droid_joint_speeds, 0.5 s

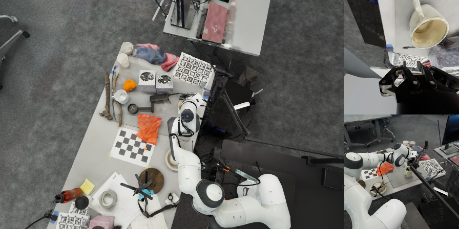R joints 23 75 -70 -108 69 150 15, 487 -520 145, 0 -61 -79, 100 5 -4, 42. Camera 503 -60 1437, 6 -23 -97, -97 -23 0

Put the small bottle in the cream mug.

[-0.55, 0.11, -0.08, 0.47, -0.19, -0.32, 0.41, 0.52]
